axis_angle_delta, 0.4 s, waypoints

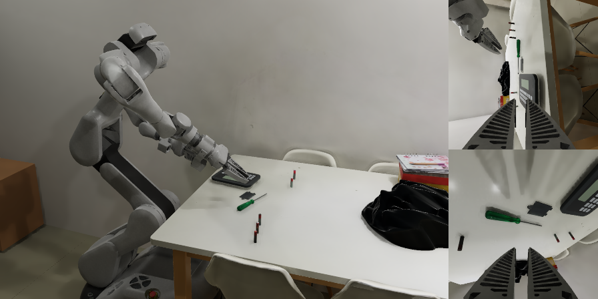R 486 -86 116, 69 33 -65, -23 94 24, 23. L 224 139 80, 94 -22 -27, -27 6 -96, 19. Camera 967 -1675 838, -32 89 -34, 94 34 0

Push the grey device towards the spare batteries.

done
